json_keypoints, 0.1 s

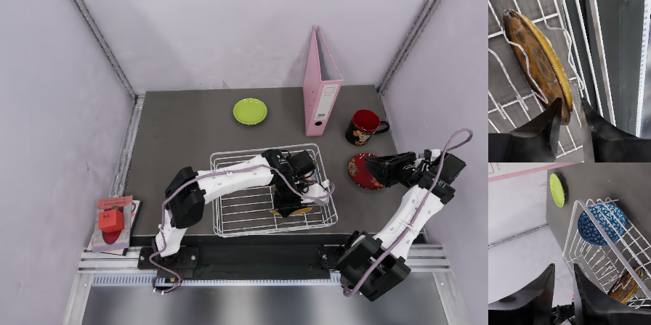R 237 -340 246, 81 30 -50, -47 -17 -86, 21. L 124 -94 128, -32 -37 -87, -95 19 26, 22. Camera -154 16 964, 48 3 -88, 0 -100 -3
{"right": {"points": [140.0, -376.0, 306.2, 247.1, -336.6, 263.7, 227.7, -343.6, 228.1]}, "left": {"points": [161.5, -49.3, 232.7, 103.4, -90.1, 133.6, 143.7, -97.9, 122.4]}}

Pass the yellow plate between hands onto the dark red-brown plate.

{"right": {"points": [140.0, -376.0, 306.3, 247.6, -336.4, 264.6, 227.3, -343.8, 227.4]}, "left": {"points": [161.5, -49.3, 232.7, 105.4, -90.4, 133.0, 142.0, -97.5, 122.9]}}
